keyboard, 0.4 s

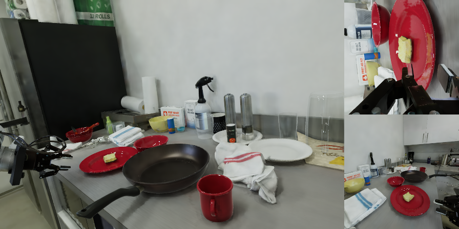R -474 313 774, 81 39 43, -34 92 -19, 36. Camera 373, -3 21 98, 99 14 0

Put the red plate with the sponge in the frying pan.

> d16 f12 w8
